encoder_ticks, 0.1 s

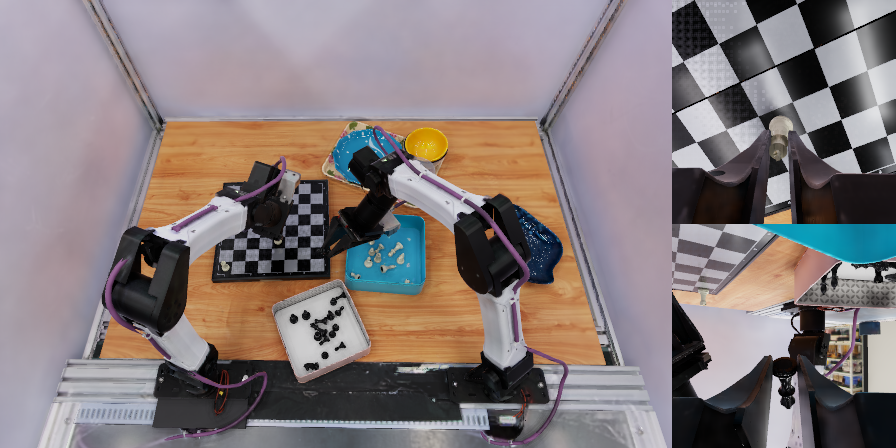R joints 35 119 97 -65 -38 93, 257 40 130, -32 51 -79, -84 -55 -1, 18. L joints -21 94 59 -26 -1 1, 335 175 60, 44 -17 -88, -37 -93 -1, 12. Camera -169 11 958, 51 2 -86, 2 -100 -2
2451,3404,3154,1304,1620,3106,18,1803,3122,2721,1747,2040,2057,12

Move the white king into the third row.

2451,3406,3172,1281,1575,3115,0,1803,3122,2721,1745,2040,2057,0
